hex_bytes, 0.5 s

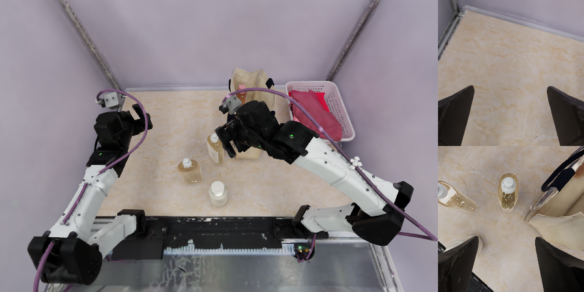R 28 566 353, -50 64 59, 75 -2 66, 74. L -335 594 469, -14 27 95, 97 -16 19, 91. Camera 854, -3 86 50, 100 3 0

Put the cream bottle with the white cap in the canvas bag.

31E440886B1478A5DB31B800800800800800800016
